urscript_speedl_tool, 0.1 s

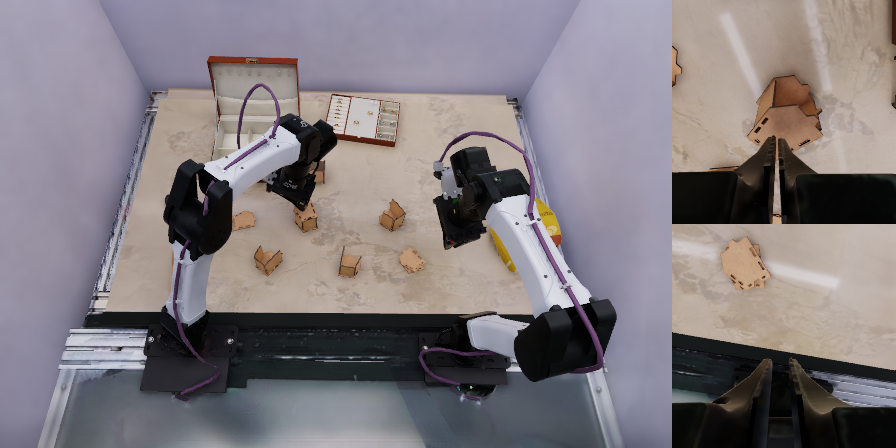R 259 802 383, -6 97 24, 97 0 23, 14. L -71 870 508, -23 97 5, 32 3 95, 3. Camera 960, 2 88 47, 100 -2 0

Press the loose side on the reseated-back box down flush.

speedl(in_tool([0.000, 0.000, 0.000, 0.00, 0.00, 0.00]), a=5) # right
rq_move(214) # right
speedl(in_tool([0.000, 0.000, 0.000, 0.00, 0.00, 0.00]), a=5) # left
rq_move(248) # left
